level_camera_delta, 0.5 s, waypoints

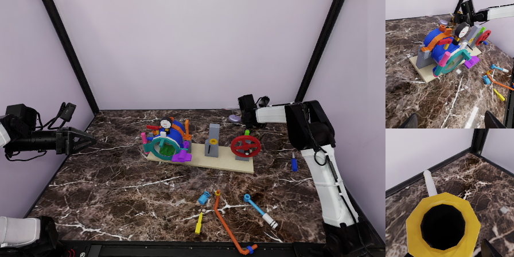R 335 588 767, 58 49 65, 75 -1 -66, 59. L -339 414 443, 83 38 41, 55 -41 -73, 71. Camera 634, -1 65 76, 100 2 0

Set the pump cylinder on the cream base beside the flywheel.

R500496509501498503501 L500500500500500500499
